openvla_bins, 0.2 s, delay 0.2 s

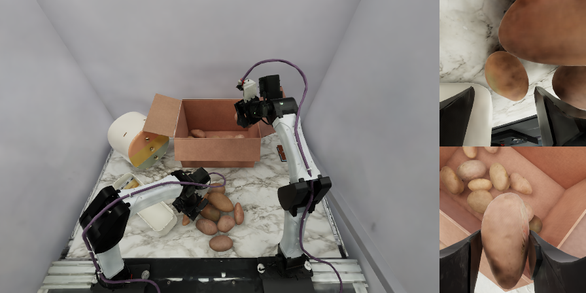R 99 -116 760, -47 -13 87, 79 -51 35, 49. L -143 295 796, 2 62 78, 81 45 -38, 69. Camera 851, 0 -62 -78

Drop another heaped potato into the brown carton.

123 130 146 129 127 130 16 128 130 130 128 128 128 189
